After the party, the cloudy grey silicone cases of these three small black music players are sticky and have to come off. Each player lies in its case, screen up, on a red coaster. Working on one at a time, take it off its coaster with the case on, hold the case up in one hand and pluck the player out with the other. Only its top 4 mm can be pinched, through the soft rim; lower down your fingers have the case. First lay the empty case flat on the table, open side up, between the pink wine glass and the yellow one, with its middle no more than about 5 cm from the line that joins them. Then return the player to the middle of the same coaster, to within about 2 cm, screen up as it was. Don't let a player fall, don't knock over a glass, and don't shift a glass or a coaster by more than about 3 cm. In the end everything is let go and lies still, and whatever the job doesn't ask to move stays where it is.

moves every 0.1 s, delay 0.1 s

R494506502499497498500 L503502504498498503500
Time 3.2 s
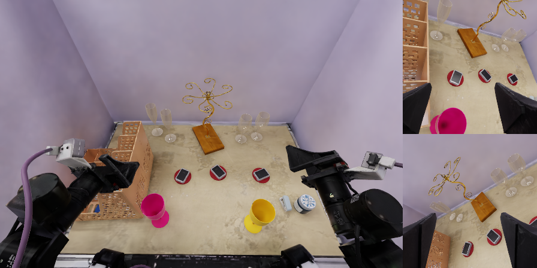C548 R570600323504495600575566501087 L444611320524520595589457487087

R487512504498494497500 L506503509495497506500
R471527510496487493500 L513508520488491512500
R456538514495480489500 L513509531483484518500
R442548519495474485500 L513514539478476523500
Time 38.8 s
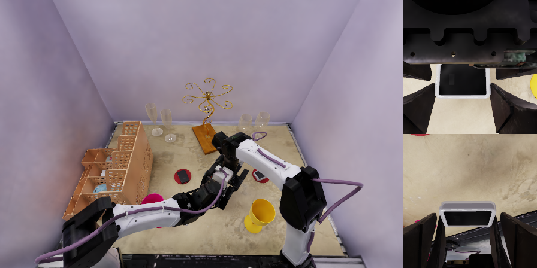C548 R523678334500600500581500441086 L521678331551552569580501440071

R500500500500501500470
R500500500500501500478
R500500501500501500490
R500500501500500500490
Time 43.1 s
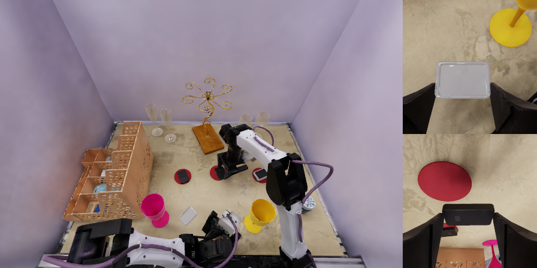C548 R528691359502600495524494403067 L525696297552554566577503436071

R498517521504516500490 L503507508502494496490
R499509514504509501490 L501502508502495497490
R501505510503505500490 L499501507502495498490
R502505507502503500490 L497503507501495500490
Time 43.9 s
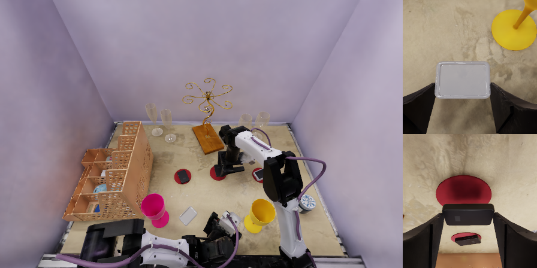C548 R527694363500600498512498401067 L526697298552551568579501439071

R503505502 L498501504
R503505501 L499500502
R503505499
R502504498
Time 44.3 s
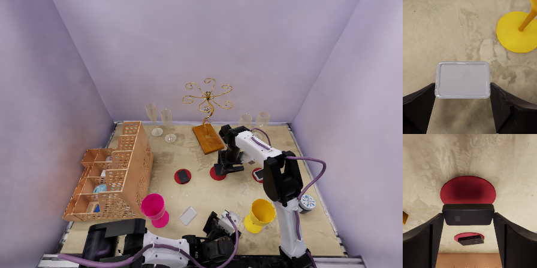C548 R527695365500600499510499401067 L526697299550551570581502441071

R502502497
R501501498
R501501498
hold
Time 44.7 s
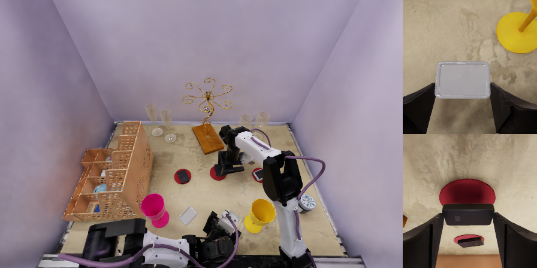C548 R527695364500600498510498401067 L526697299550551570581502441071

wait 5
L501502500
L502503500
L503506501
L505506502
L506504502
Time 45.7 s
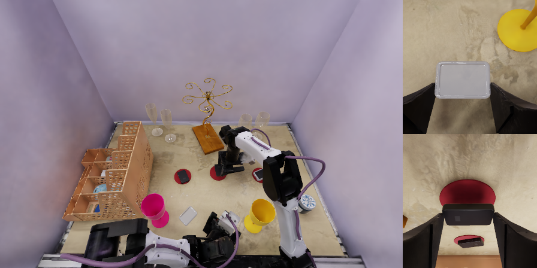C548 R527695364501600498510498401067 L526700299550551570581503441071

L507502502
R500502499 L506499502500501499517
R500504499 L505499502500501500517
R499508500 L503496501500501500515
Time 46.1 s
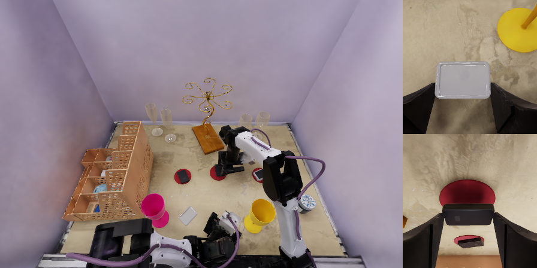C548 R528696364501600498510498401067 L526700300550551570581502441086

R498510502 L503494499
R496512504 L500484501
R496515506 L498474504
R496513506 L493461515
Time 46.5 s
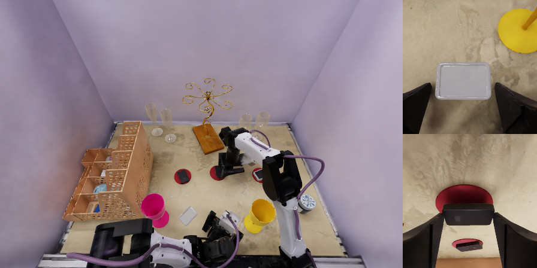C548 R528698363501600497510496401067 L526700300550551570581502441087

R496511506 L491451526
R496507506502500501521 L491455530
R496504505502500501521 L491466527499503501500
R496503505502500501518 L494483512499505504500
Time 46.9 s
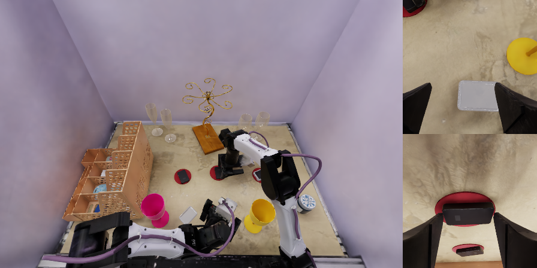C548 R528701364501600497510496401085 L523687311549548573584499445087

R497502504 L497493501498506505500
R498496503 L503494500499508504491
R498490502 L508491505499509502491
R509478503501497500480 L518485523500513501494
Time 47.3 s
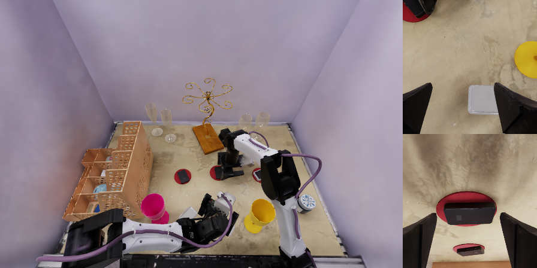C548 R527701364501600497510497401086 L522687312549551571582501443079

R520465504501495499480 L527483539500517500500
R543455508502489498485 L541484554500522500500
R563447513504484497500 L550488559500527501500
R580445514504478496500 L564494554500530501500
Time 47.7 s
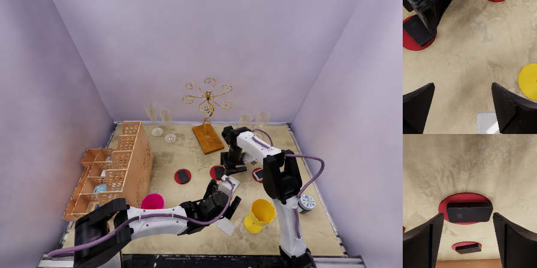C548 R536696366503600495515495401067 L530683330555551566577500436078

R586443514505474495500 L571498546500531501500
R585442512506468494500 L578506535500529502500
R583444508506464493500 L580514528499528503500
R580444505506461492500 L573520523498524504500
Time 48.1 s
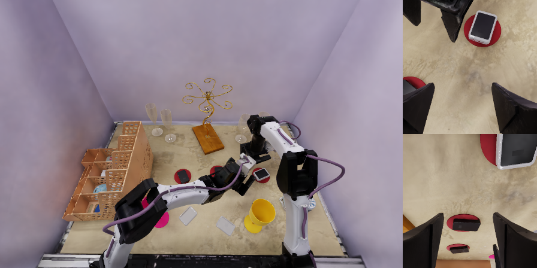C548 R564685372507600499533497406067 L554683349569548555562500422078

R577445504507459491500 L564523520498521504500
R563453501506462492500 L543524513497517505500
R550462499504466493500 L527522506497513505500
R529474497502475495500 L512516498497510505500
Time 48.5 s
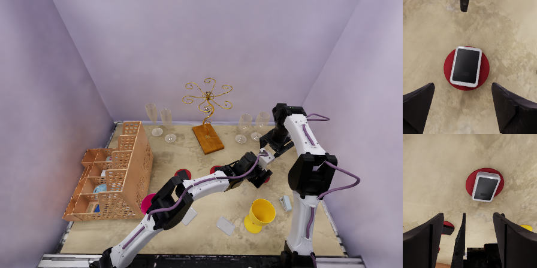C548 R586672374512599509559500420067 L572690357575549545551500414078

R514483498501482496500 L505508495498508503500
R505492499500489498500 L502501493499507502500
R502494500501493498500 L502496494500506501500
R501494503502496499500 L502495495500505500500
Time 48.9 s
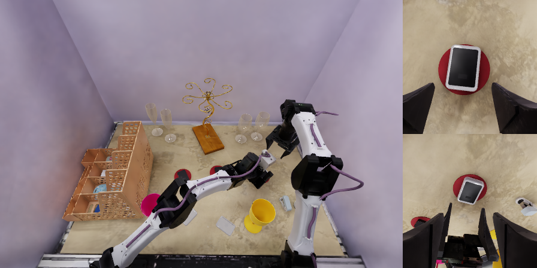C548 R589669372512599509569498428067 L573693357574552542549501413078

R501494504502497499500 L502495496500505500500
R501494504502497499500 L502495496500505500500
R501494504502498499500 L502495496500504500500
R501496503 L502495498500503500500
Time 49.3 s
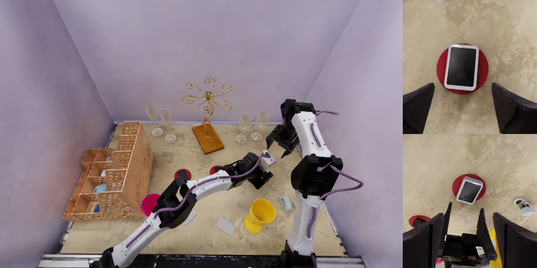C548 R589668373513599511571499429067 L573694356575552540547501412078

L502495499
L501495500
hold
hold
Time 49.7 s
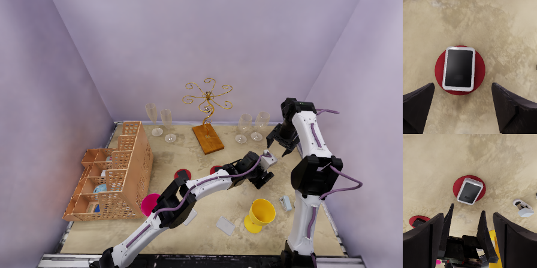C548 R589667373513599511571498430067 L574692356576552538545500411078

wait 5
L499504502
L499507503
L500513506
L501520508
L503523508
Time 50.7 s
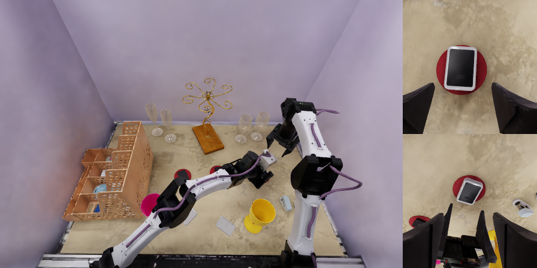C548 R589667373513599511571499430067 L573693357576552539545500411078

L506524507
L507517505
L508507503
L507500502502501497500
